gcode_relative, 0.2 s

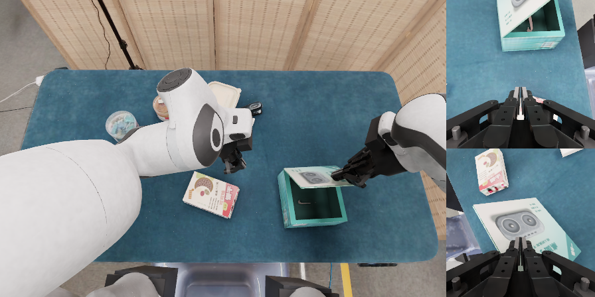R 352 -275 218, -9 48 -87, 83 -45 -33, 1. L 373 -24 183, -14 -42 -90, -99 0 15, 4. Camera 148 10 847, 37 2 -93, 8 -100 1

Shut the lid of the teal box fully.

T1 G91 G1 X-20.6 Y-3.1 Z-17.5 A0.0 B0.0 C0.0 S0.0
T2 G91 G1 X8.5 Y28.1 Z-1.9 A-0.4 B2.5 C-1.3 S3.7
